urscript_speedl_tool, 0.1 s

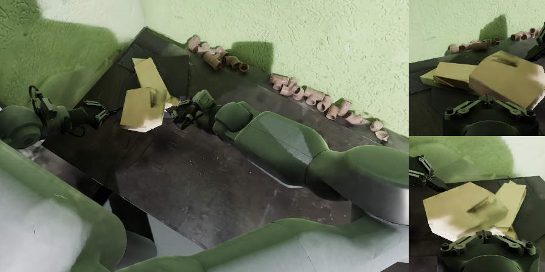R -116 770 429, -63 63 46, 59 0 81, 0. L -258 769 438, 68 52 52, 61 1 -80, 0. Camera 872, 0 91 41, 100 0 0

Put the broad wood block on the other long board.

speedl(in_tool([0.078, 0.177, 0.077, 0.18, 0.01, -0.13]), a=5) # right
rq_move(255) # right
speedl(in_tool([0.071, -0.124, 0.092, 0.46, 0.01, -0.20]), a=5) # left
rq_move(255) # left
